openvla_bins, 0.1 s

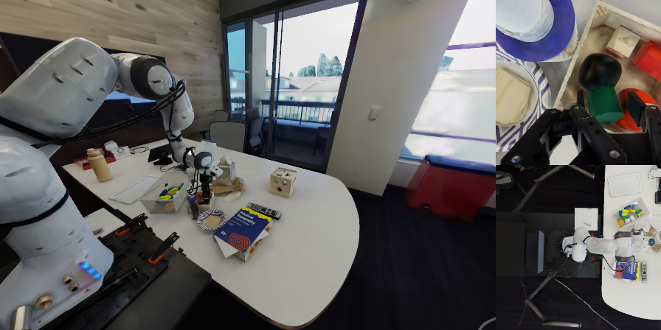R -253 194 942, -16 93 34, -40 -38 83, 51. Camera 655, -1 -90 -44

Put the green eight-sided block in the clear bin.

128 128 128 128 128 128 147
